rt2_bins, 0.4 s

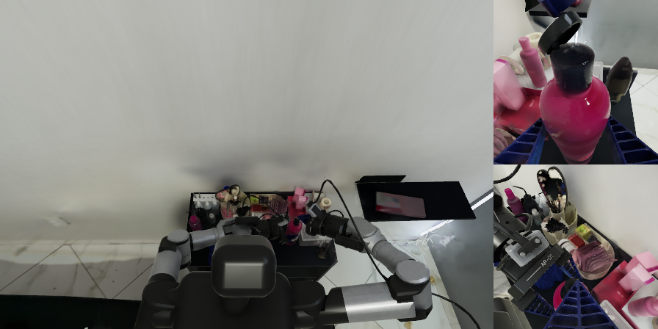R 383 -265 268, 51 64 -57, 79 -62 1, 0. L 376 -259 152, 20 -90 -38, -98 -21 0, 67. Camera -113 -26 1412, 56 -1 -83, 0 -100 1

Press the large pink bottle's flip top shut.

0 122 131 123 128 127 128 255 128 128 128 128 128 128 109
